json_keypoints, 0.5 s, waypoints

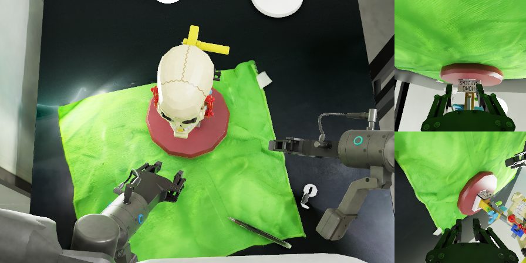R 319 -129 123, 28 61 -74, -7 79 62, 18. L 291 68 68, 57 -35 -74, 43 90 -10, 37. Camera 105 19 891, 30 -1 -95, -3 -100 0
{"right": {"points": [286.0, -202.1, 212.3, 320.7, -144.3, 111.3, 318.1, -114.2, 134.8]}, "left": {"points": [222.5, 110.5, 156.8, 303.6, 94.3, 65.2, 279.2, 42.6, 70.7]}}

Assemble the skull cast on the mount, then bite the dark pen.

{"right": {"points": [294.6, -205.5, 199.2, 279.8, -182.6, 80.8, 289.7, -147.0, 92.8]}, "left": {"points": [222.4, 110.3, 156.7, 303.2, 93.7, 65.2, 279.4, 43.2, 70.5]}}
